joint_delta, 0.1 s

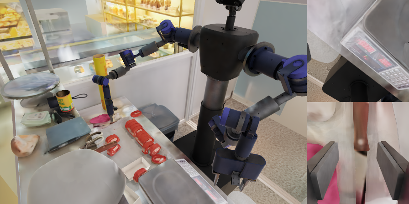R joints 138 -47 -128 -66 60 91 -141, 552 -430 47, 2 6 -100, 27 96 6, 37. L joints 40 102 -113 -107 42 144 -15, 417 476 265, 3 0 -100, 68 -74 2, 90. Camera 897 658 948, -46 -68 -56, -83 56 0

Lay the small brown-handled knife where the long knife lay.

R496495496511501488492499
